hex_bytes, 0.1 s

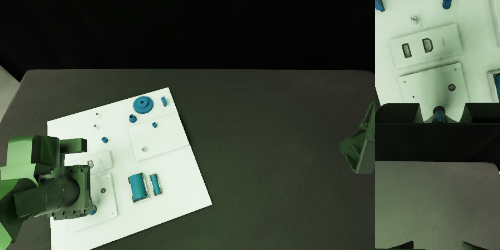R 286 335 132, 2 68 73, 100 -1 -2, 74. L -245 521 66, -3 96 28, 100 0 9, 13. Camera 567, -2 88 47, 100 2 0

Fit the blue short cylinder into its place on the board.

800800800800800800000814805815800800800FFF
